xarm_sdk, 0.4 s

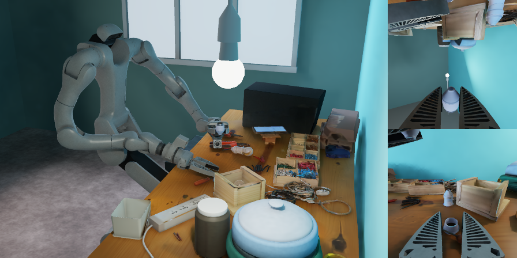R 528 -69 46, 96 4 -26, 5 -100 1, 48. L 531 -6 207, 39 -88 27, 91 41 0, 40. Camera 1074 -1590 828, -36 87 -34, 92 39 0
right.set_servo_cartesian([527.6, -69.4, 46.2, 178.8, -74.7, 3.7])
right.set_gripper_position(341)
left.set_servo_cartesian([530.8, -6.0, 206.6, 0.9, 74.1, -65.1])
left.set_gripper_position(285)

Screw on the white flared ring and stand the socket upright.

right.set_servo_cartesian([540.9, -67.4, 25.9, 178.8, -75.1, 4.2])
right.set_gripper_position(339)
left.set_gripper_position(182)
